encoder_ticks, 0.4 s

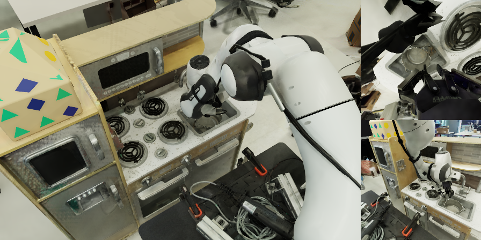R joints -8 63 -3 -90 -16 165 41, 693 -125 59, 18 -14 -97, 57 82 -1, 35. Camera 13 347 1006, 54 -31 -78, -50 -87 0
1956,2762,2019,1020,1868,3926,2514,35

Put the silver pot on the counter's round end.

1956,2815,2020,1077,1871,3920,2512,35
